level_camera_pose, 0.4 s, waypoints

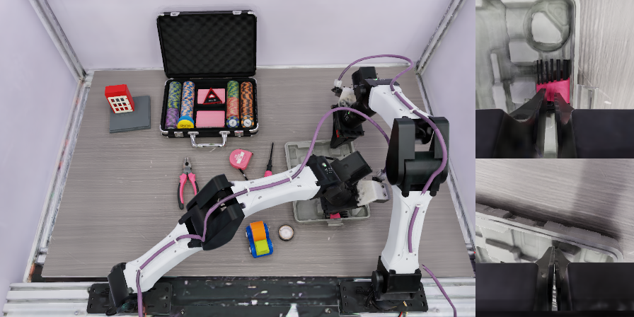R 257 937 581, -34 93 15, 94 32 12, 0. L 238 936 375, 48 88 4, 5 2 -100, 10. Camera 971, -2 87 49, 100 2 0
R564734395466593515594532512000 L560734344548588504505502400010

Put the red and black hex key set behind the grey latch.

R565736395468594515594530512000 L560731344548588503504500400010
